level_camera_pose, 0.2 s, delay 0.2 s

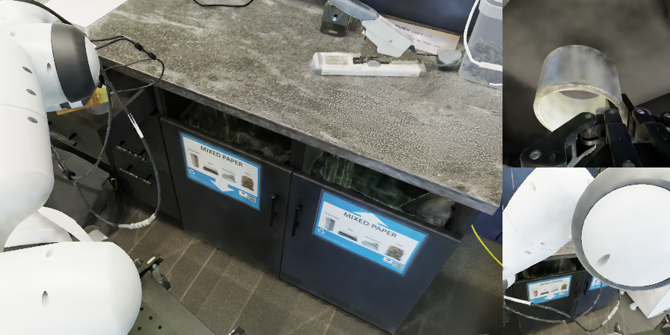R -485 798 937, -18 88 44, -92 1 -39, 10. Camera 726, 0 76 65, 100 0 0
R379699484482588544408501461010

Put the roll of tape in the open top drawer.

R378710487482587545408500461000
